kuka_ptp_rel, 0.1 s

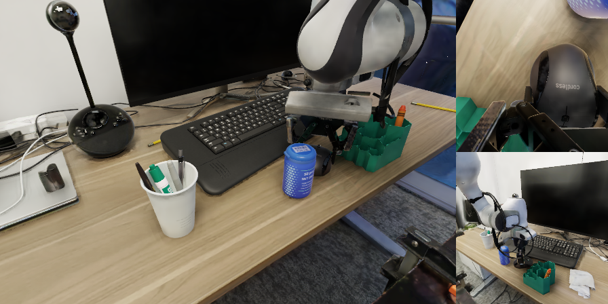R joints 16 45 -11 -109 12 153 47, 609 48 21, 0 -2 -100, 76 64 -1, 66. Camera 252 455 368, 75 -39 -54, -48 -87 -4

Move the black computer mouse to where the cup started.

PTP_REL {A1 -0.24, A2 0.00, A3 0.20, A4 0.03, A5 -0.23, A6 -0.01, A7 0.12}
GRIP(31.9)
